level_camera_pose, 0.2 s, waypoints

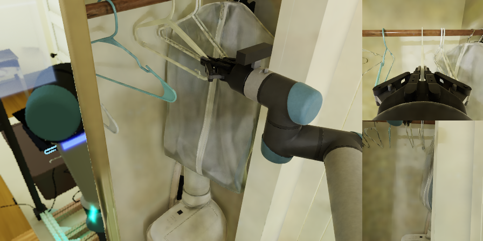R 71 293 712, -62 0 79, 79 0 62, 9. Camera 1202, 0 56 83, 100 0 0
R518573428438500579579500562009

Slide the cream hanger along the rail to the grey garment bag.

R518574428438500578578500562030
